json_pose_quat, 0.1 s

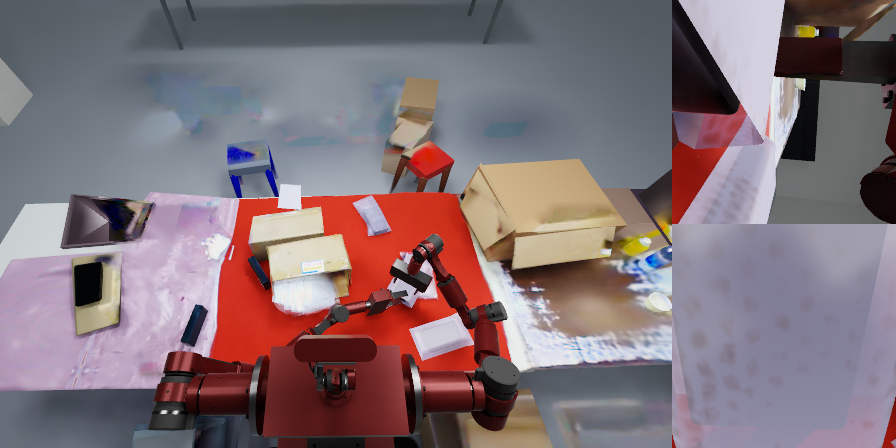R 446 -303 81, 0 0 -100, -56 -83 0, 91. L 392 -277 87, 26 -96 -14, 3 -14 99, 75. Camera -90 -1 1381, 55 0 -83, -1 -100 0
{"right": {"position": [0.446, -0.303, 0.081], "rotation": [0.001, 0.957, -0.290, 0.000], "gripper": 0.091}, "left": {"position": [0.392, -0.277, 0.087], "rotation": [0.649, 0.750, 0.097, 0.086], "gripper": 0.075}}

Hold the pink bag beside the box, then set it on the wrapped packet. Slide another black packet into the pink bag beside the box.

{"right": {"position": [0.445, -0.304, 0.082], "rotation": [0.002, 0.957, -0.291, -0.001], "gripper": 0.070}, "left": {"position": [0.400, -0.282, 0.088], "rotation": [0.649, 0.749, 0.098, 0.087], "gripper": 0.074}}
